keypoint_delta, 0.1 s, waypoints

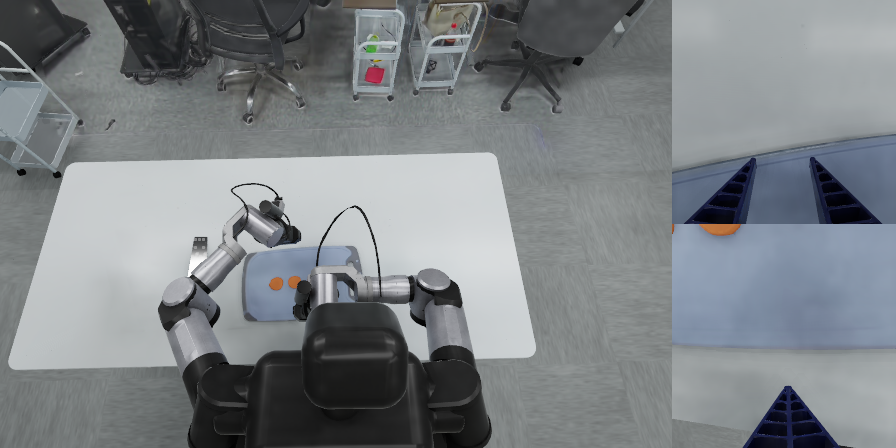R -85 1219 213, -18 98 0, 98 18 4, 0. L -165 1220 476, 19 95 26, 98 -20 0, 45. Camera 1275, -1 92 40, 100 1 0

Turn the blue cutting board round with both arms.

R499511501500500501500500501 L500510502457509500544491500
